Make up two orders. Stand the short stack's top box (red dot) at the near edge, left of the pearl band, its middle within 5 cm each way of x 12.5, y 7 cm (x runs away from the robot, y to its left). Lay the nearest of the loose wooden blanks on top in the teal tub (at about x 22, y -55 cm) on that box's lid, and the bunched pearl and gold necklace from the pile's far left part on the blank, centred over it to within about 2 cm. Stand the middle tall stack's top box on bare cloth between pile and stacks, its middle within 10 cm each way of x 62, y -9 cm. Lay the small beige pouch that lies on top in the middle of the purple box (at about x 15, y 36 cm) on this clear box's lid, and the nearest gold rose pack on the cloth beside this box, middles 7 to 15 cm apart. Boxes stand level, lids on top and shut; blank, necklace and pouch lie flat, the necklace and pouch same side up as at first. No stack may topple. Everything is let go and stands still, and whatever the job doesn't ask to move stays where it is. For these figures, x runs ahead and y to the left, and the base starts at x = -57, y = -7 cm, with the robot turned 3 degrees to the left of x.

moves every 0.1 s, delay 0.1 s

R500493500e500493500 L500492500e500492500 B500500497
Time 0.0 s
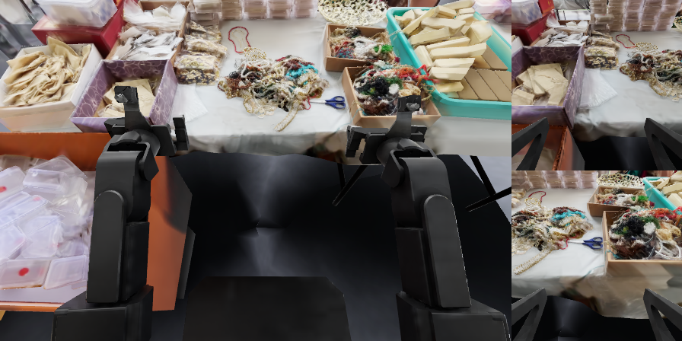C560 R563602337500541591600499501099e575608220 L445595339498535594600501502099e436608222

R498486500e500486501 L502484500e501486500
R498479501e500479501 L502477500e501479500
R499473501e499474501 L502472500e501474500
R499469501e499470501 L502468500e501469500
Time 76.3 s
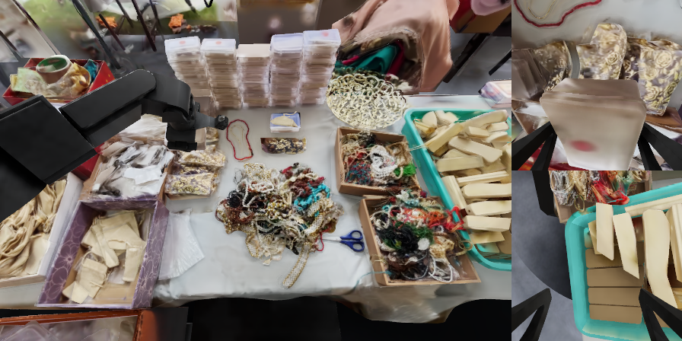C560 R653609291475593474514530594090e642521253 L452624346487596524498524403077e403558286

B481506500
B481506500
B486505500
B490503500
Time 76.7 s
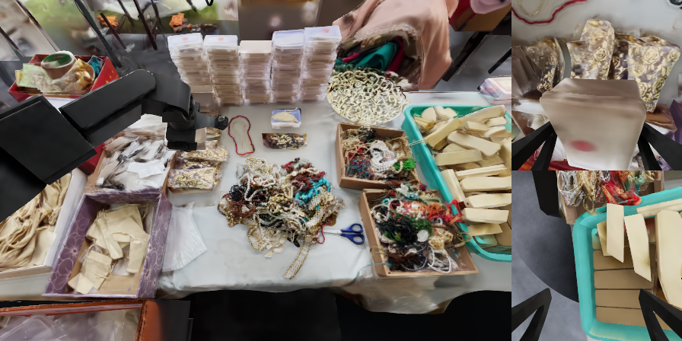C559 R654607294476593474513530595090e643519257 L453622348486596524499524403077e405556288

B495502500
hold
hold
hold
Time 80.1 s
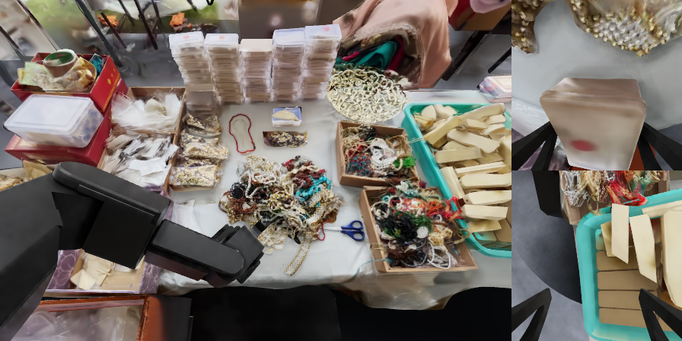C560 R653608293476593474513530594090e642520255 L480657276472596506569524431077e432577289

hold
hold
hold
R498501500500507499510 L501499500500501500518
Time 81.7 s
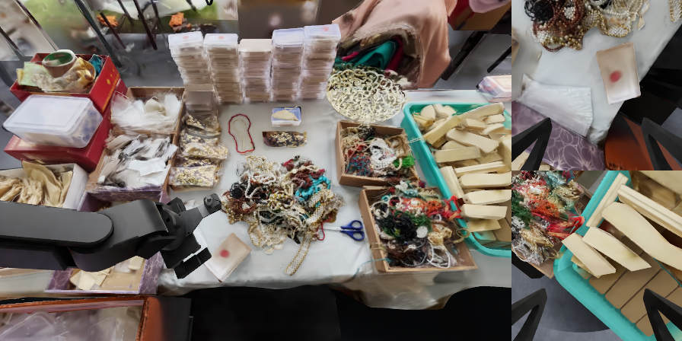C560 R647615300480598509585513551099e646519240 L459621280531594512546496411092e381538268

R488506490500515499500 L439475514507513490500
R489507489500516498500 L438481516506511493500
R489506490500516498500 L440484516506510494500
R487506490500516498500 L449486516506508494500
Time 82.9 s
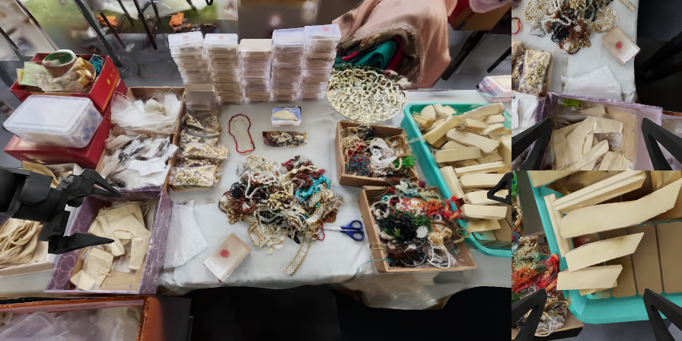C560 R643621300506597525597500476099e646518237 L428609286557582507514499401092e367514243

R484514496500511500500 L495497501
R484519496500506501500 L496497501
R487523495 L498498501
R494517493
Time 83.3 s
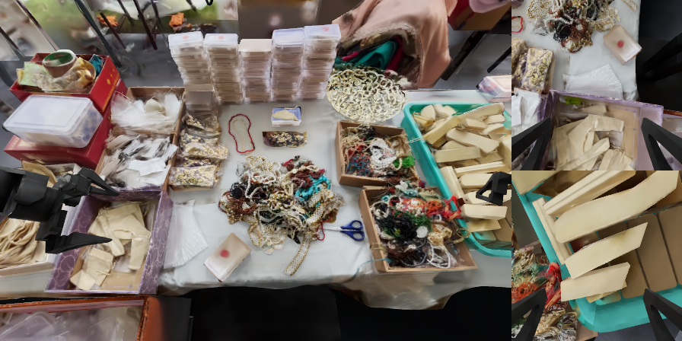C560 R638627300509596526594501467099e646521239 L427608286556582509515500401092e367514242

R500509492
R503503493
R502502494
R502502494
R502502494
R502502494
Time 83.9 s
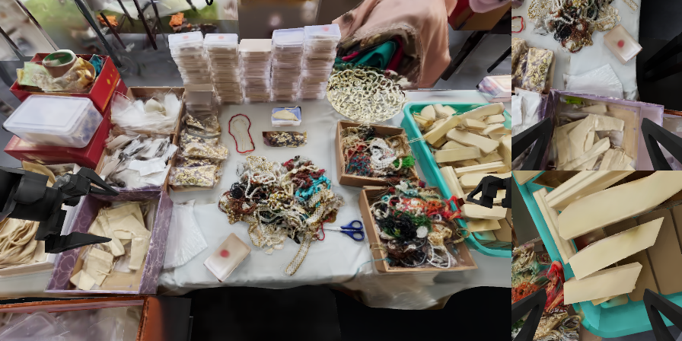C560 R638629300508596526594501467099e646523240 L427608286556582509515500401092e367514242

R502501496
R501500498
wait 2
R500506498500501500500
R501511498500502500500
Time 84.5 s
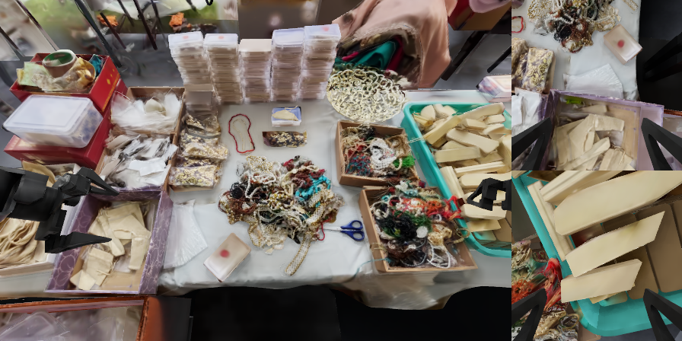C560 R638630299509596525594500466099e646523241 L427608286556582509515500401092e367514242

R501510497
R497510501
R496509502
R498510501
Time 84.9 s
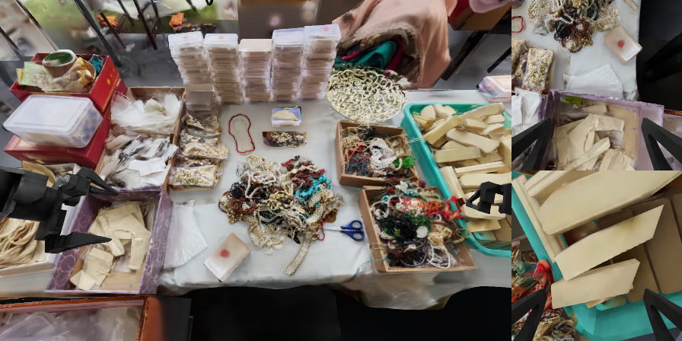C560 R639634298510596525594500465099e645525241 L427608286556582509515500401092e367514242

R497508500
R497507500
R497507501
R497509501
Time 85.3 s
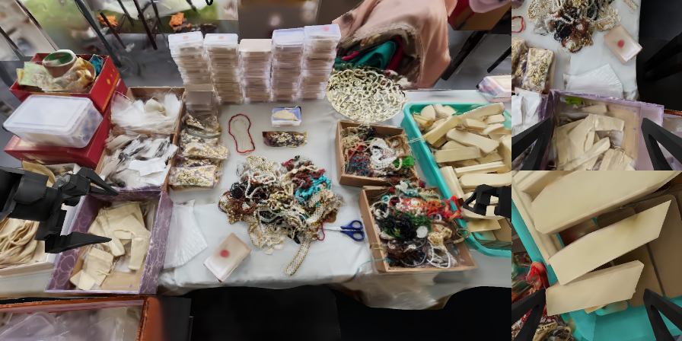C560 R639636298510596525594500465099e645527242 L427608286556582509515500401092e367514242

R497506501
R497503501
R497501501
R497501502
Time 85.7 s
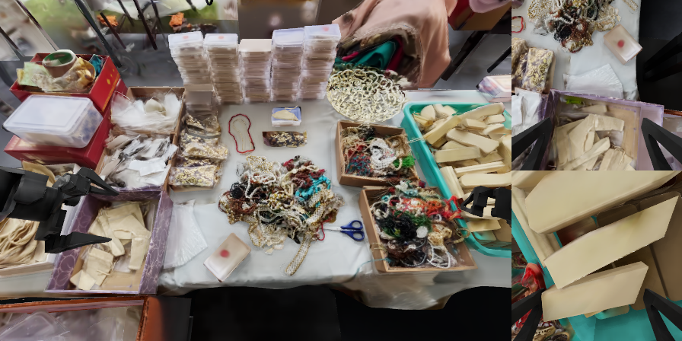C560 R639637298510596525594500465099e645528243 L427608286556582509515500401092e367514242

R497501501
R497501501
R497501501
R497500501
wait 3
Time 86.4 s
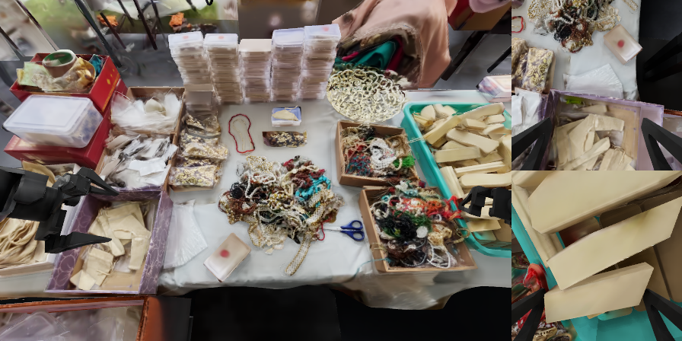C560 R639638298509596525594500465099e645528243 L427608286556582509515500401092e367514242

R499499500500500500460
R499499500500500500460
R499499500500500501460
R499499500500500500460
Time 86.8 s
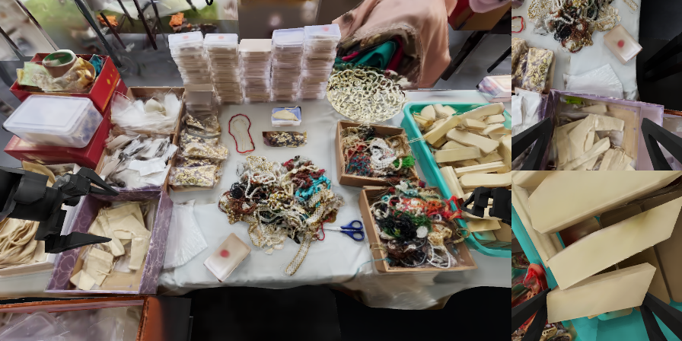C560 R639638298509596525594500465088e645528243 L427608286556582509515500401092e367514242

R500499501500500500460
R500493500
R501486500
R500477500
R499471501
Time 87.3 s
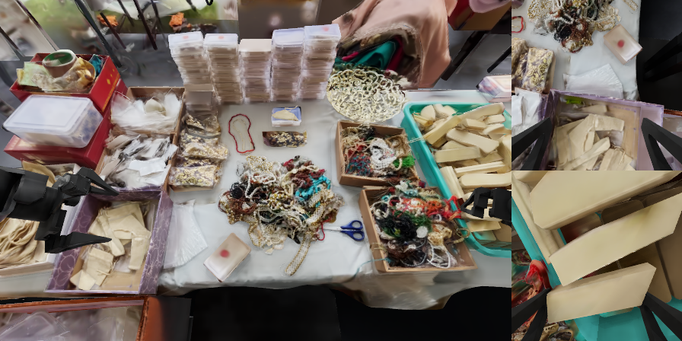C560 R637636296508597522594500465088e645526242 L427608286556582509515500401092e367514242

R500464504
R497460509503500500490
R495463510503500500490
R495468509504500500490
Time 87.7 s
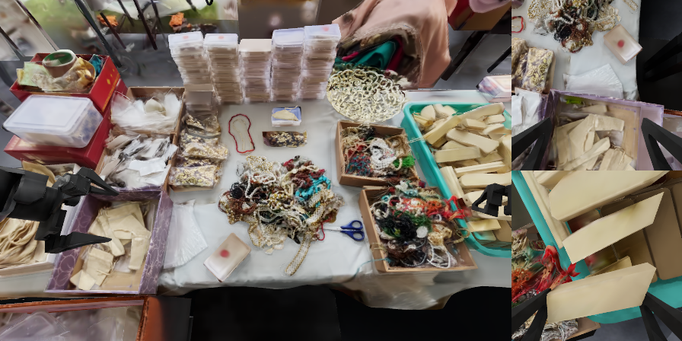C560 R636626295509597521594499465088e646521239 L427608286556582509515500401092e367514242

R497478508503500500490
R500485507
R502489508
R502490507503500500490
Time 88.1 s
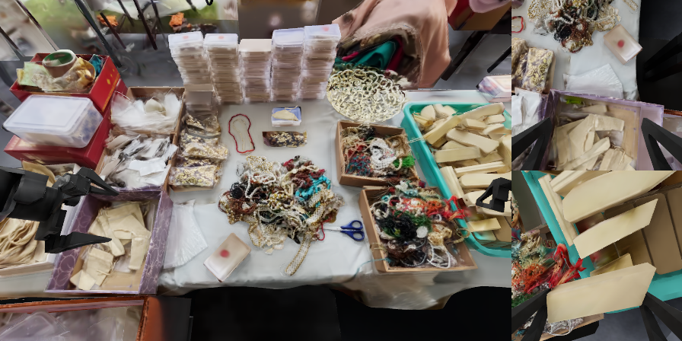C560 R635623296509597522594500465088e646518237 L427608286556582509515500401092e367514242

R502490507503500500490
R504492504
R503495503
R501497501
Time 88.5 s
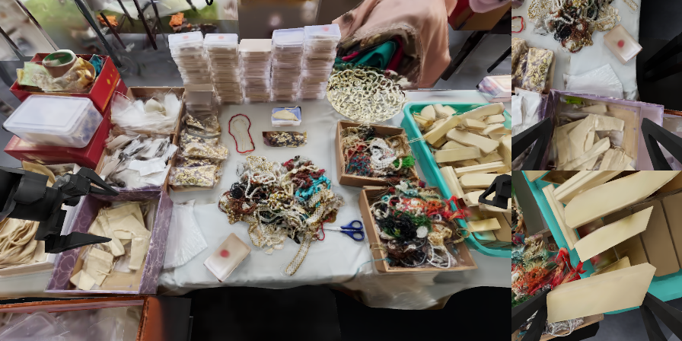C560 R636621297509597523593500464088e646518237 L427608286556582509515500401092e367514242

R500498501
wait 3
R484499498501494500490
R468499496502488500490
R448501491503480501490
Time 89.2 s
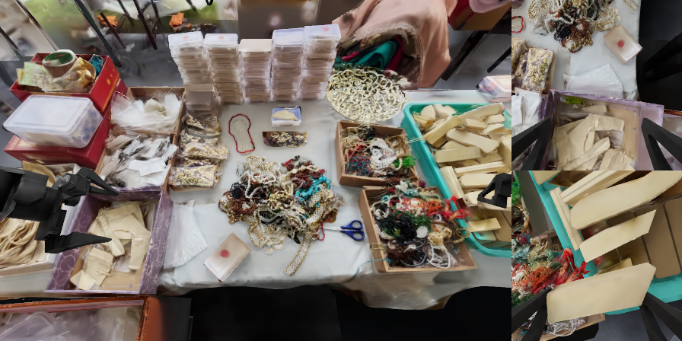C560 R631619298508596527596501471087e646517237 L427608286556582509515500401093e367514242

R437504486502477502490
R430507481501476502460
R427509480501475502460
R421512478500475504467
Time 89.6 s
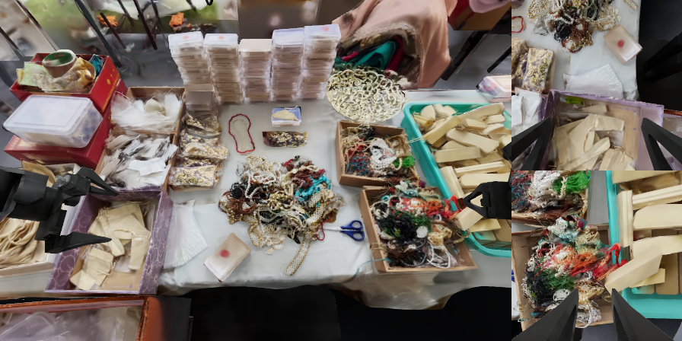C560 R610618296500593536600499503013e646519238 L427608286556582509515500401093e367514242

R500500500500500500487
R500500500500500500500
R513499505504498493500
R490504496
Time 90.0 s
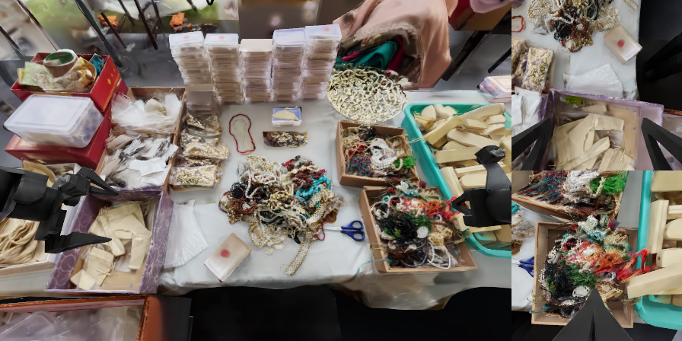C560 R605617296499592539599497510000e646521239 L427608286556582509515500401093e367514242

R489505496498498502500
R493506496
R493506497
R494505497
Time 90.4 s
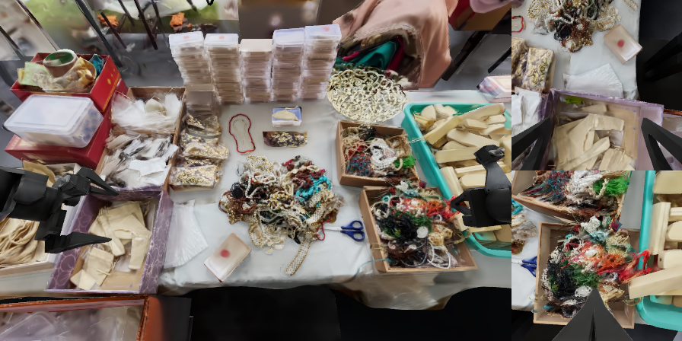C560 R604617296498592539599498511000e646521240 L427608286556582509515500401093e367514242

R495505497
R499503497
R500501498
hold
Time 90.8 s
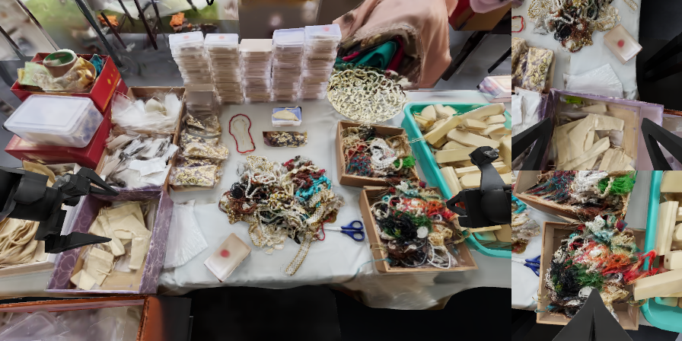C560 R603618296497592538599499512000e646522240 L427608286556582509515500401093e367514242

hold
R504501498501493498540
R506502498501487496540
R516504496501485493540
R523503497502483491526
R527502496502483490513
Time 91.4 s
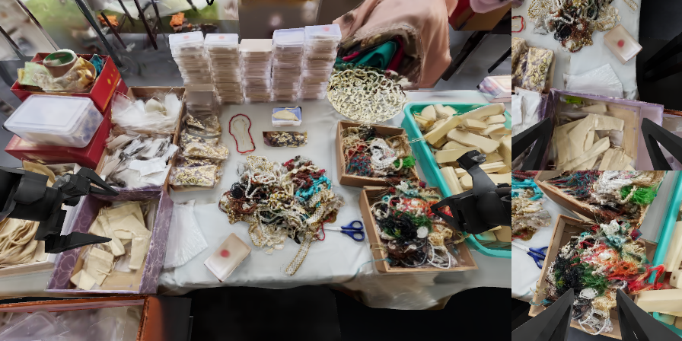C560 R601619295490591539592493538051e646521240 L427608286556582509515500401093e367514242

R525501497503483490505
R524501498502483491500
R523501498502482491500
R525500501504482491500
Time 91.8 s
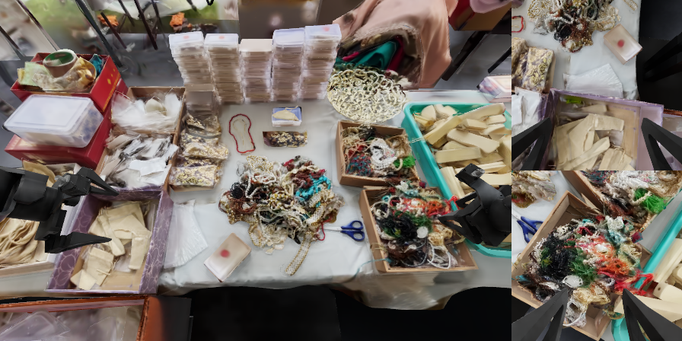C560 R606622292487591539572482567056e646518238 L427608286556582509515500401093e367514242

R524499501504483491500
R525498502504483491500
R523497502503482492500
R525497503504482491500
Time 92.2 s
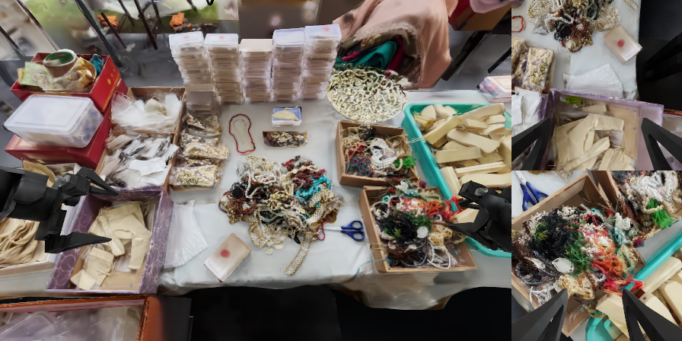C560 R610623291484591538549474583056e646517237 L427608286556582509515500401093e367514242

R524497504505482491500
R523498502504483491500
R522497502503483491500
R522497502503482492500
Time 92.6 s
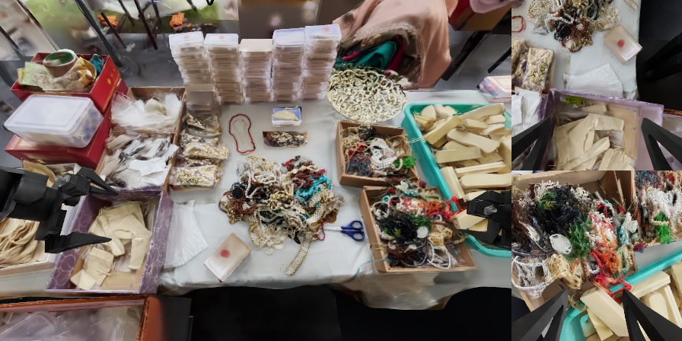C560 R614625290482591537519466592056e646516236 L427608286556582509515500401093e367514242

R522496503504482492500
R523497502504483491500
R522497501504482491500
R521497501504482492500
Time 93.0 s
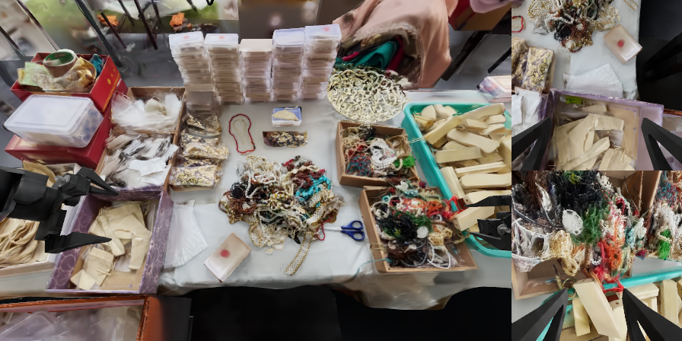C560 R618626290479591535485461591056e646516236 L427608286556582509515500401093e367514242

R521497501503483492500
R521497501503486492500
R519496502503488494500
R517496501503489495500
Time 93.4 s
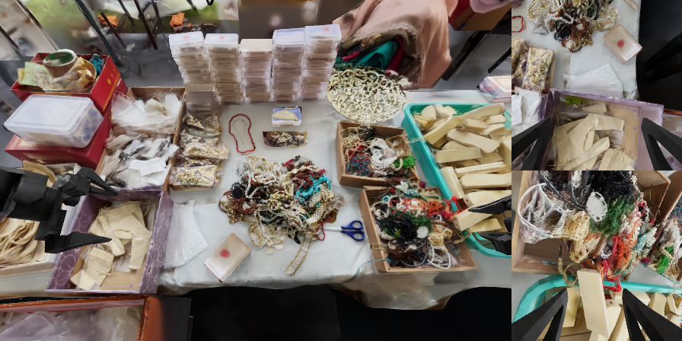C560 R622627289477592532460461583056e646516236 L427608286556582509515500401093e367514242

R517496502503492494500
R514495501501497496500
R511495501
R510494503
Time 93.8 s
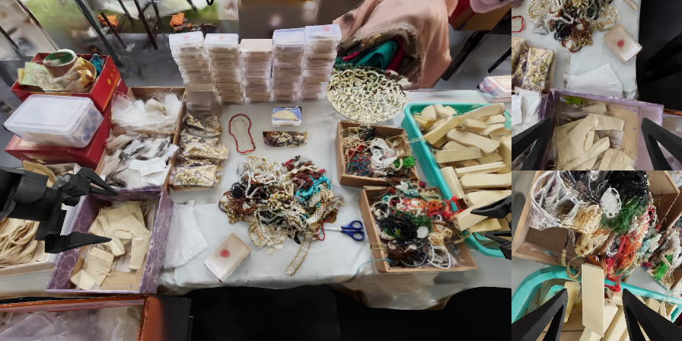C560 R624627289478592532452461578056e646516236 L427608286556582509515500401093e367514242

R510494502
R509494503
R509494503
R508495503
R504497501
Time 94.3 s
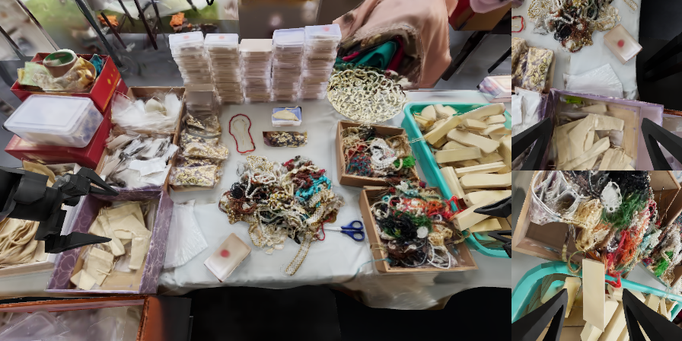C560 R626626289479592533452461579056e646515236 L427608286556582509515500401093e367514242

R502498501
hold
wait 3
R505504504502500501495
R510508508504499502495
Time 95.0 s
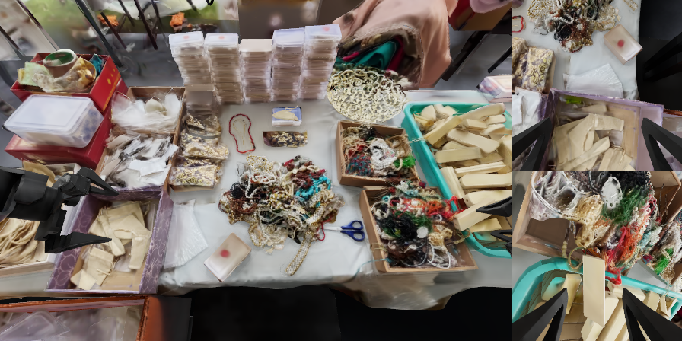C560 R626625290478591535452459578054e646515236 L427608286556582509515500401093e367514242

R512515507502500501500
R508519505500500500500
R497518502
R494517498
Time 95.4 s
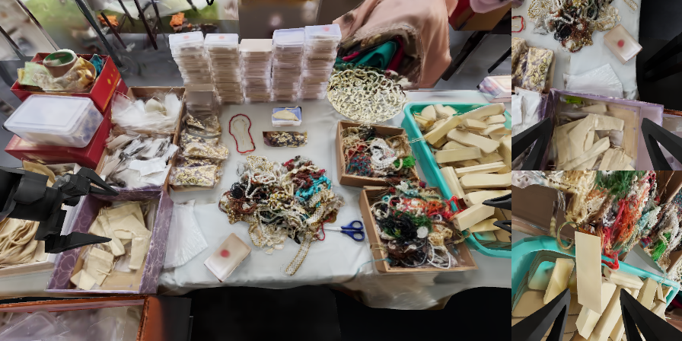C560 R632628295479589540453455576051e646518238 L427608286556582509515500401093e367514242

R495516497
R494516498
R493515497
R493515496
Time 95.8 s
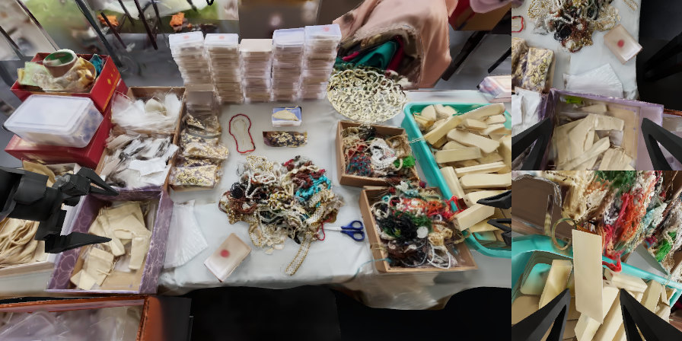C560 R632631297479589540453455576051e646520240 L427608286556582509515500401093e367514242

R494515496
R493515497
R492513496
R492511494
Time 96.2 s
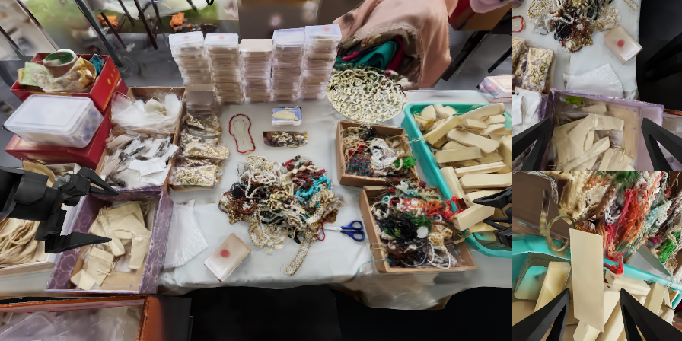C560 R633633298479589540453455576051e645522241 L427608286556582509515500401093e367514242

R493509493
R493509493
R493509493
R494506496
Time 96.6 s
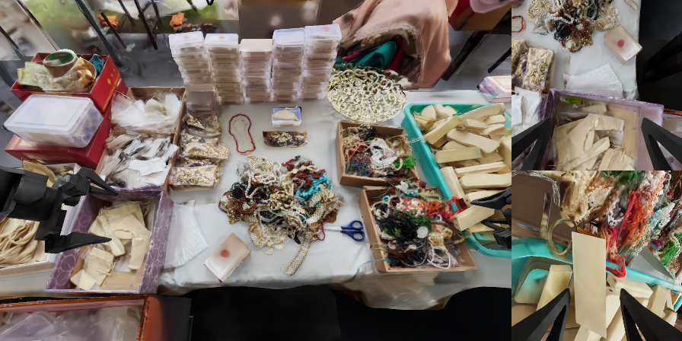C560 R632635297478590538453456577051e645523241 L427608286556582509515500401093e367514242

R497502498
hold
hold
hold
